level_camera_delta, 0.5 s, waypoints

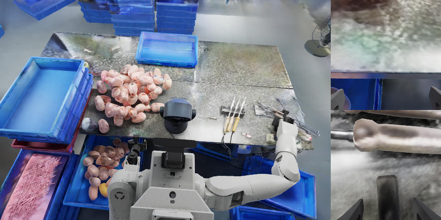R 928 1279 627, 28 86 43, 90 -8 -43, 52. L -173 1297 473, 6 60 80, 100 -2 -6, 89. Camera 1304, 2 87 50, 100 -2 0

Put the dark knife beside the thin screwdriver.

R502513498499500500461
